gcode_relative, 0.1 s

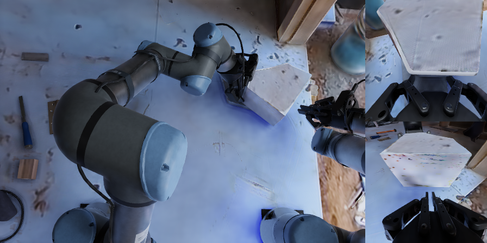R 401 -381 53, 41 62 -67, 84 -55 0, 12. L 475 -187 45, -16 -52 -84, -95 31 -1, 87. Camera 74 16 973, 29 2 -96, 3 -100 -1

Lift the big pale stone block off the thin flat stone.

T1 G91 G1 X0.0 Y0.0 Z0.0 A0.0 B0.0 C0.0 S11.9
T2 G91 G1 X-0.1 Y-0.4 Z0.2 A0.0 B0.0 C0.0 S87.6
